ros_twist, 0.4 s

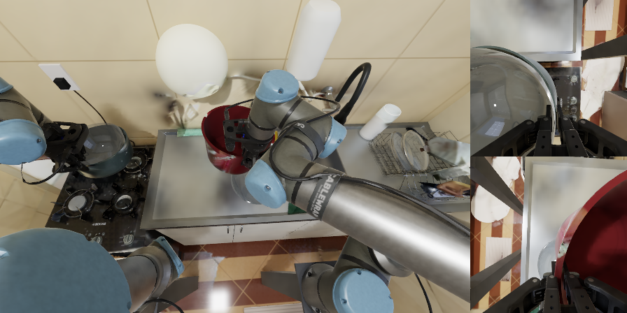R 383 -62 313, 3 17 -99, 100 7 5, 10. L 394 465 299, -2 0 -100, -100 0 2, 10. Camera 76 1 852, 52 -5 -85, -6 -100 3

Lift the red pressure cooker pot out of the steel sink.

right_twist: {linear: {x: 0.097, y: 0.378, z: -0.235}, angular: {x: -0.25, y: -0.15, z: -0.03}}
right_gripper: {position: 0.000}
left_twist: {linear: {x: 0.000, y: 0.000, z: 0.000}, angular: {x: 0.00, y: 0.00, z: 0.00}}
left_gripper: {position: 0.000}
